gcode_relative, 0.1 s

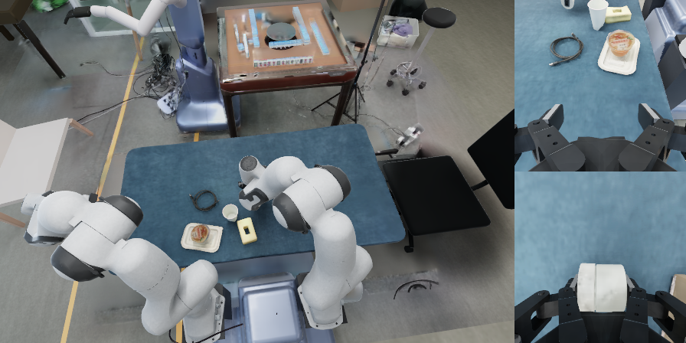R 499 -16 53, 18 -3 -98, 3 -100 4, 44. L 348 547 197, 1 -71 -71, -100 -2 0, 85. Camera -101 -3 1233, 50 -3 -86, -11 -99 -3

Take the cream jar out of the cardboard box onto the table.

T1 G91 G1 X-0.2 Y0.0 Z-1.4 A0.0 B0.0 C0.0 S34.2
T2 G91 G1 X0.0 Y0.0 Z0.0 A0.0 B0.0 C0.0 S85.0
